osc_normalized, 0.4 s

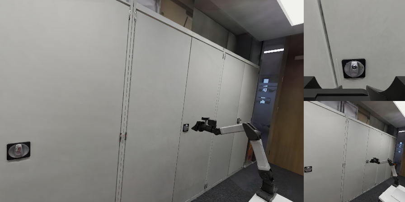R 609 29 264, 100 0 -2, 0 -100 -6, 55. Camera -200 1147 619, 82 -56 -8, -56 -82 10

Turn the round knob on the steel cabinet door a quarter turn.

[-0.001, -0.001, 0.002, 0.000, 0.000, 0.000, -0.47]
